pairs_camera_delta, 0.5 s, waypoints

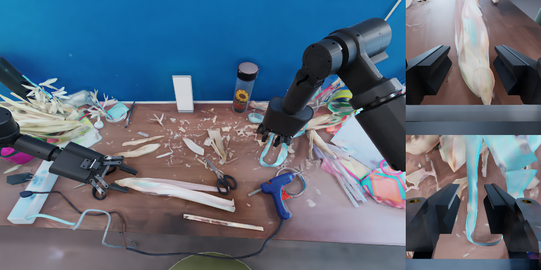R 228 17 578, 13 40 91, 88 38 -29, 27. L -231 145 542, 88 41 24, -24 81 -53, 48. Camera 541, -4 -55 -83

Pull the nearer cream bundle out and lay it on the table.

R: position x=+0 y=-10 z=-15 rotation rx=+0.1 ry=+0.0 rz=+0.0 grip=+3 | L: position x=-4 y=-10 z=-11 rotation rx=-0.1 ry=-0.1 rz=-0.2 grip=+4
